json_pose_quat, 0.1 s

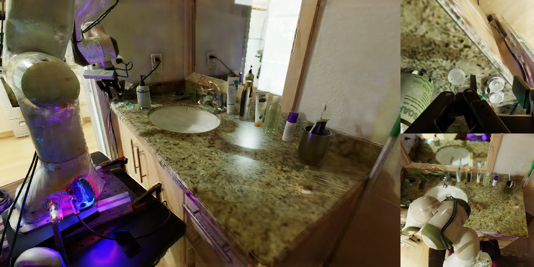R 361 448 79, 19 15 -97, -61 80 1, 49. Camera -90 -573 384, 66 60 -45, 68 -73 2
{"arm": {"position": [0.361, 0.448, 0.079], "rotation": [0.114, -0.317, 0.941, 0.041], "gripper": 0.049}}

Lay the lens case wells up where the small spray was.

{"arm": {"position": [0.387, 0.491, 0.064], "rotation": [0.114, -0.366, 0.923, 0.043]}}
